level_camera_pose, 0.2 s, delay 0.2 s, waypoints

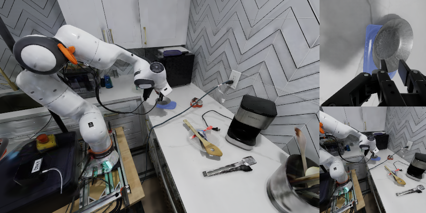R 9 465 771, 6 84 54, 11 -55 83, 24. Camera 586, -1 58 82, 100 1 0
R502616443506584554511445583024

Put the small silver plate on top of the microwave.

R502623441513575564515434574024
